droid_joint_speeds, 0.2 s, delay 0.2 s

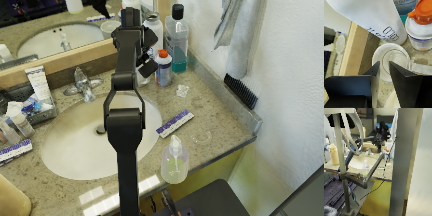R joints -26 134 125 -37 0 54, 559 -271 146, 62 -30 -73, -79 -27 -55, 15. Camera -125 -12 725, 56 -30 -77, -48 -88 -1

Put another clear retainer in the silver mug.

[-0.41, -0.40, -0.62, -0.21, -0.17, -1.29, 0.72]
